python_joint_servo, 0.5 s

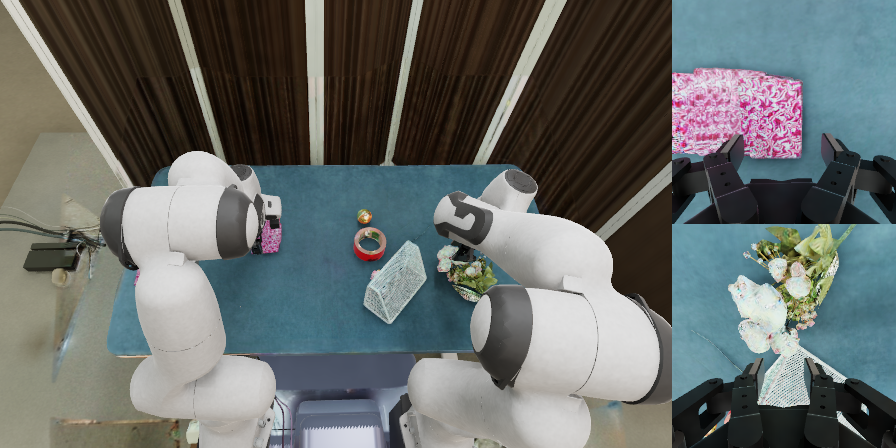R joints -10 -14 -1 -155 12 143 28, 408 -310 188, 8 11 -99, -100 6 -7, 36. L joints -1 17 2 -140 -4 158 42, 488 259 54, 2 -2 -100, -99 -15 -1, 67. Camera -152 26 1131, 55 0 -83, 3 -100 3
right.servo_j([-0.176, -0.251, -0.014, -2.697, 0.202, 2.492, 0.496])
right.gripper.move(0.036)
left.servo_j([-0.021, 0.299, 0.033, -2.447, -0.078, 2.760, 0.725])
left.gripper.move(0.067)

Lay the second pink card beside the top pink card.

right.servo_j([-0.167, -0.222, -0.015, -2.676, 0.181, 2.473, 0.532])
left.servo_j([-0.061, 0.387, 0.045, -2.387, -0.050, 2.767, 0.671])
